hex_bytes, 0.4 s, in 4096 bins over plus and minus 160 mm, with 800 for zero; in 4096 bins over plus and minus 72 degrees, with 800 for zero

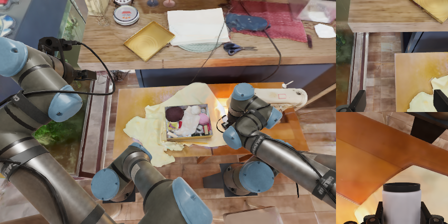R 329 867 289, 15 97 -18, -88 5 -46, 47. L -335 530 378, -1 88 47, 100 -1 3, 88. Camera 940, -2 91 41, 100 2 0

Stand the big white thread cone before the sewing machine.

AAB5D77DB6B85CC727ED8800800800800800800000
